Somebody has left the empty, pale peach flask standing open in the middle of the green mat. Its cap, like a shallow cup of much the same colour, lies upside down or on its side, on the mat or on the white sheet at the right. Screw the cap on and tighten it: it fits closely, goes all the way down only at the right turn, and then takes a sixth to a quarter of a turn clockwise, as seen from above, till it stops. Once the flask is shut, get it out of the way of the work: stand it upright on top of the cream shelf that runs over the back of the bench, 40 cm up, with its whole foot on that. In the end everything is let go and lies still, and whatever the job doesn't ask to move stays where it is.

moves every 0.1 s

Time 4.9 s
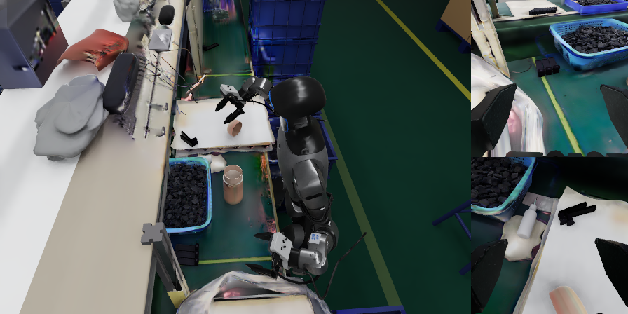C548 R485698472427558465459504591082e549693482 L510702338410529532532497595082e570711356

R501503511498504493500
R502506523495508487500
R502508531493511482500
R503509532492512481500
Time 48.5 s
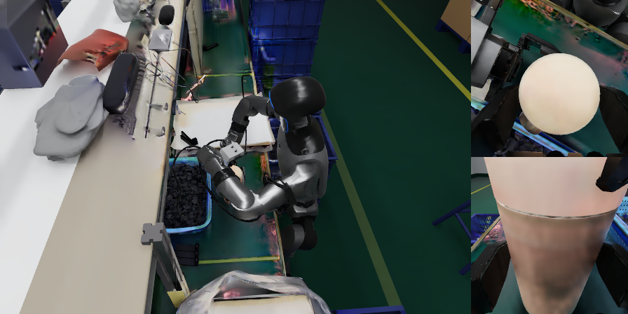C548 R498720403513511402401502487071e513684470 L499706406543586527554500416069e505669355

R502500501 L503502502500504501490
R502500500 L503502501500504501490
L503502501500504501490
L503502501500504501490
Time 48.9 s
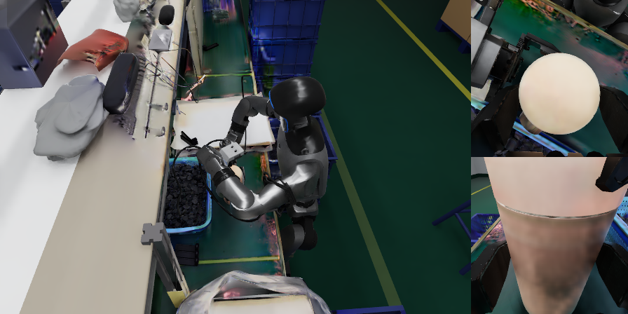C548 R498720403515511402401502486071e513684470 L499706406543586527554500416069e505669355

L503502501500504501490
L503502501500504501490
L503502501500504501490
L503502501500504501490
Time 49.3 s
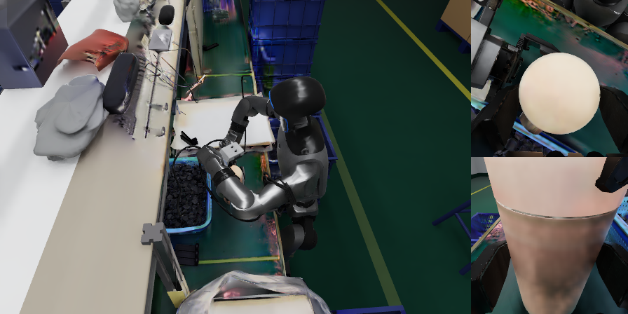C548 R498720403515511402401502485071e513684470 L499706406543586527554500416069e505669355

L503502501500504501490
R501499500500499500514 L503502501500504501514
R501500500500500500511 L503502501500504501514
R500500500500500500509 L502502502500502501511
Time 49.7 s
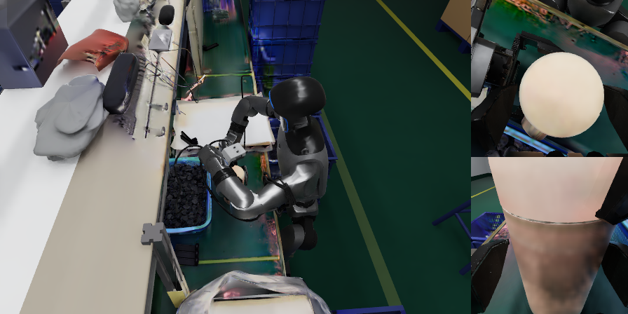C548 R501719403521511403402501479079e512684470 L501706406545586524549499413080e505670355

R493502501501505499500 L497499501
R495502501501504499500 L498498501
R496502501501503499500 L498498500
R497502502 L498498500
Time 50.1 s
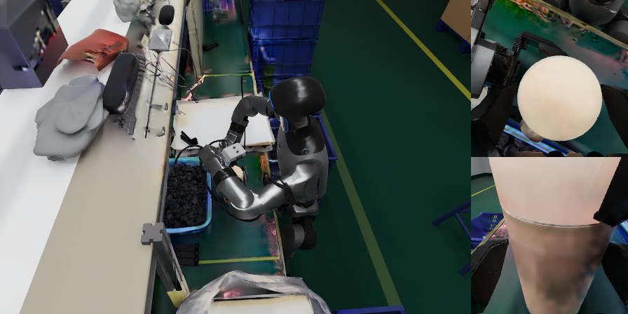C548 R500719403518511402402501482080e512684470 L500707406544586525550499414081e505670355

R498500507 L494496497501496500500
R497499512500502500500 L490494494502493498500
R497497515 L488493492503491497500
R497496515 L489492491504491496500e504490492
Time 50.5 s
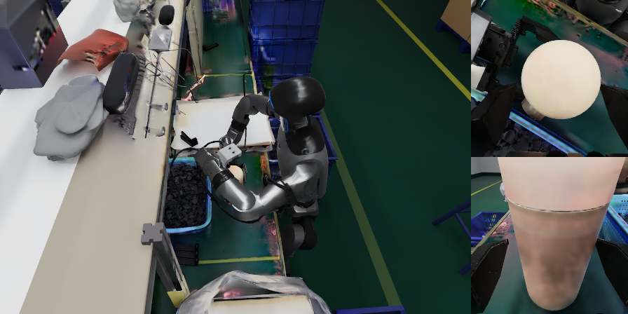C548 R499719407517511402401501483080e514683472 L496705404541586530557501418081e506669353

R496496512 L494494493504493496500e504488493
R496496511499502500500 L496499493506490494500
R496496512 L498504493509486491500
R497495511 L499507493511482491500
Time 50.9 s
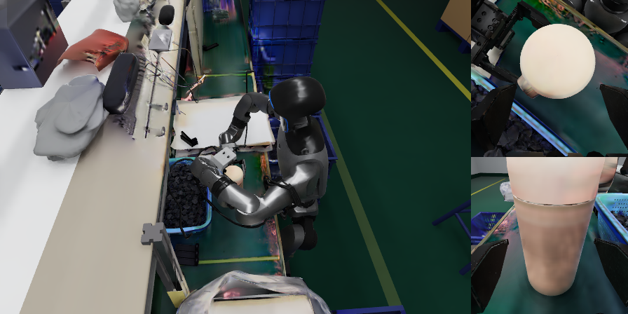C548 R498718411515511402401502485080e515682474 L494705400541581542569502428081e509668348

R498495509 L501508494513482491500
R498496507 L503508496514482491500
R499496506 L504508497514483491500e516507482
R499497506500501500500 L504508498514483492500e517506483
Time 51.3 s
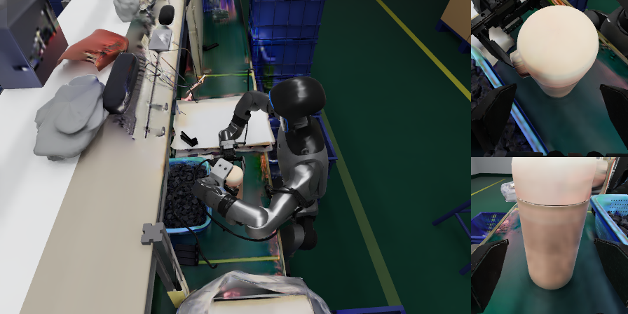C548 R498717413515511402401501485080e516681475 L494708397536570562584505446081e515671341

R499497507 L505510496514483491500
R500497506 L506511497514483491500
R500497506 L505509498515483491500
R500496506499501500500 L505509502516484492500
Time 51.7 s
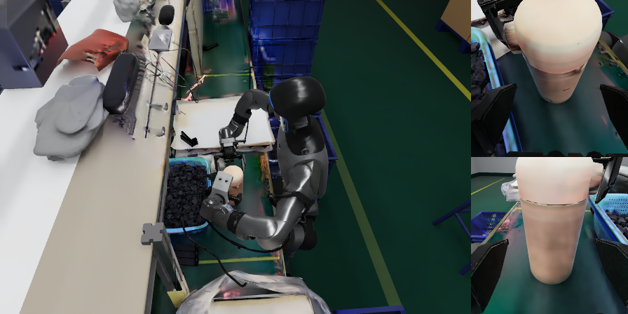C548 R498717415515512402401502485080e516680476 L495713395527556579594502466081e521675336

R499495507 L504510505517484493500
R499495506 L503508509516487495500
R499495506499502500500 L503507511515489496500
R500495505 L503506511513491497500
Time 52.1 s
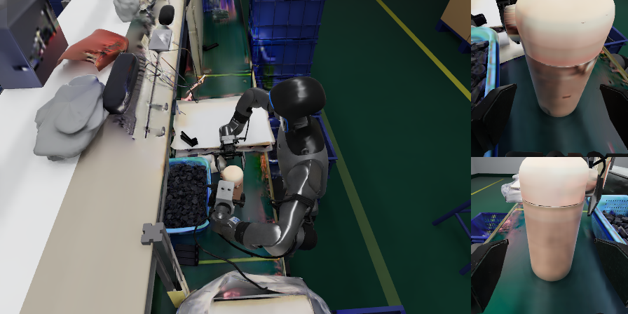C548 R498715417514511402401502487080e517679477 L496717398516540590598502482081e525680334

R500497503 L502504507509494497500
R500497502 L502503507508495498500
R500497502 L502504508507496498500
R500497503 L504506509508496497500
